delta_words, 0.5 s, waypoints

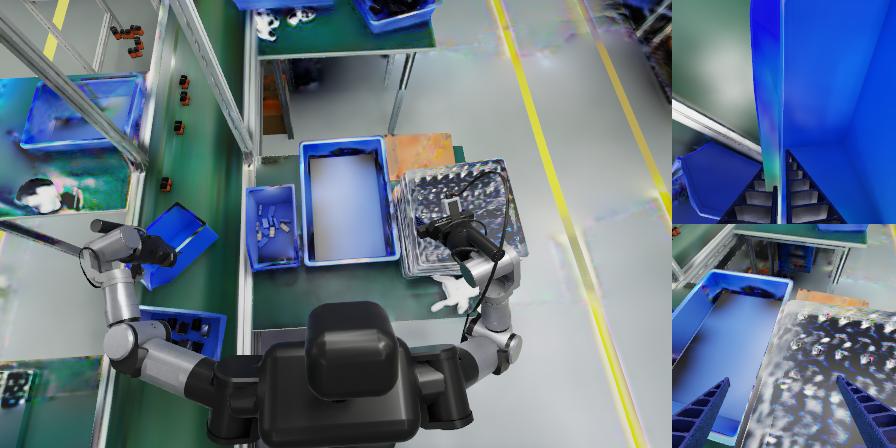R 293 962 388, -27 58 77, 94 1 33, 103. L -534 1118 302, 15 98 16, -74 0 67, 8. Camera 1278, 0 94 34, 100 0 0

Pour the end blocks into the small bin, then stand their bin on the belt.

L right 9 down 30 near 1 tipnear 3 cw 1 tipleft 2 close 8
